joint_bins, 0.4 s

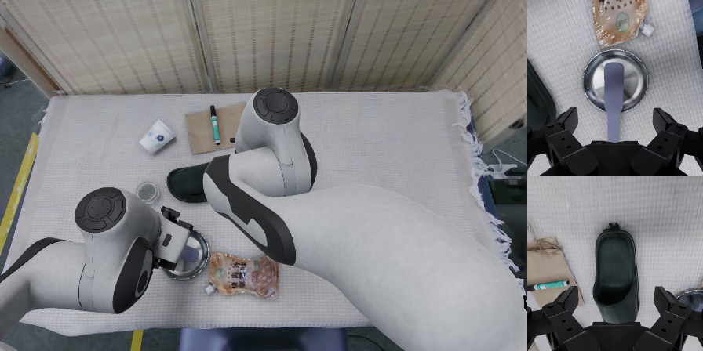R joints 12 15 13 -122 8 146 64, 551 12 177, 10 19 -98, -99 5 -9, 85. L joints -4 -14 -5 -160 -2 147 60, 370 198 149, 1 0 -100, -93 37 0, 85. Camera 247 -24 910, 36 -1 -93, -2 -100 0

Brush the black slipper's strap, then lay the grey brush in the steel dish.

done
